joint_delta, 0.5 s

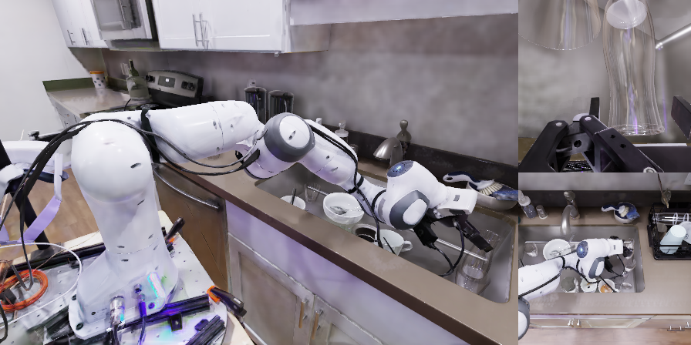R joints -4 87 -41 -54 29 177 25, 809 -424 -46, 54 -56 -63, 70 71 -4, 70. Camera -31 -491 469, 53 72 -46, 80 -60 -1

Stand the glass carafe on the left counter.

R467553473595498474528501
